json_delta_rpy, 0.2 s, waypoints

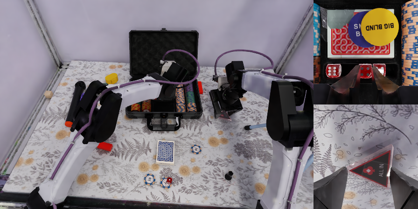R 436 -256 27, 32 10 -94, 28 -96 -1, 57. L 514 -10 45, 75 6 -66, 6 -100 -2, 16. Camera -112 -12 712, 65 4 -76, 7 -100 0

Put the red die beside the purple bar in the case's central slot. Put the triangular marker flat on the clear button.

{"right": {"position": {"x": -10.0, "y": -0.7, "z": 60.0}, "rotation": {"roll": 0.0, "pitch": -1.0, "yaw": -0.4}, "grip": 0.52}, "left": {"position": {"x": 1.2, "y": -18.0, "z": 2.0}, "rotation": {"roll": -0.4, "pitch": -0.2, "yaw": 1.3}, "grip": 0.00}}
